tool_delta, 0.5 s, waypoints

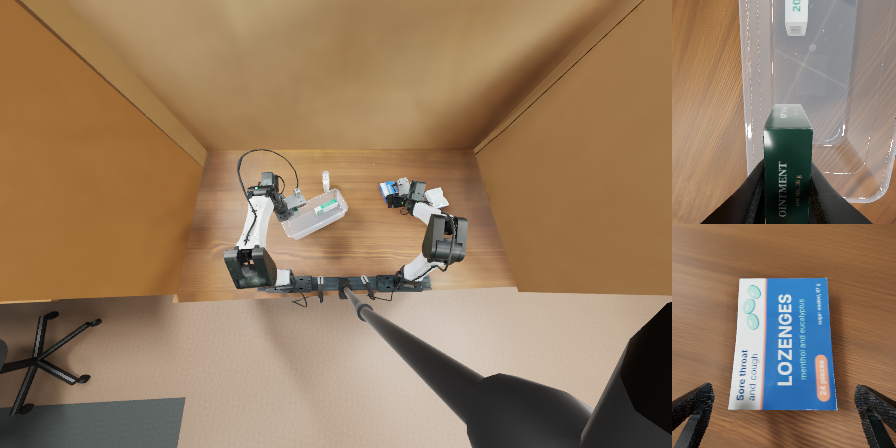R 310 872 445, -16 78 61, 97 1 25, 91. L -203 778 315, 16 98 15, 48 6 -87, 22. Camera 922, 0 95 32, 100 0 0

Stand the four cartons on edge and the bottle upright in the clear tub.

R510497528500504498501 L483517575497498502490
